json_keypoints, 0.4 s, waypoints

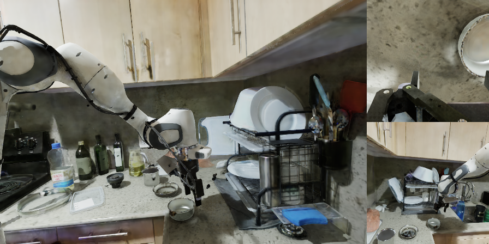R 562 -169 96, 6 -1 -100, 37 93 2, 86. Camera 80 -650 467, 69 72 -11, 71 -70 -7
{"arm": {"points": [554.2, -167.9, 215.7, 542.3, -218.2, 95.1, 581.7, -119.6, 96.9]}}

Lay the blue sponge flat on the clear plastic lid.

{"arm": {"points": [578.5, -322.2, 260.2, 582.8, -383.6, 144.0, 635.4, -289.6, 146.2]}}
